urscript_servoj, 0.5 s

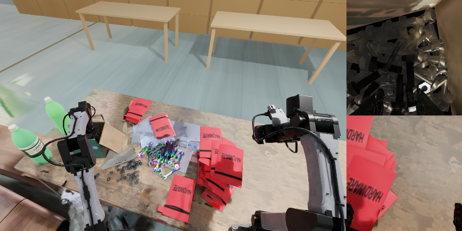R joints -13 76 99 -84 -7 -12, 274 -347 323, 50 2 -87, 1 -100 -1, 94. L joints 17 141 131 -68 -9 -58, 495 495 77, 15 22 -96, 96 -25 9, 32. Camera -123 46 867, 70 -3 -71, -5 -100 0
servoj([-0.2224, 1.3265, 1.7284, -1.4657, -0.1254, -0.2045]) # right
rq_move(0) # right
servoj([0.3005, 2.4532, 2.2855, -1.1831, -0.1628, -1.0204]) # left
rq_move(167) # left

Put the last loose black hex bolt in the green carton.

servoj([0.3001, 2.4528, 2.3109, -1.1968, -0.1646, -1.0195]) # left
rq_move(162) # left
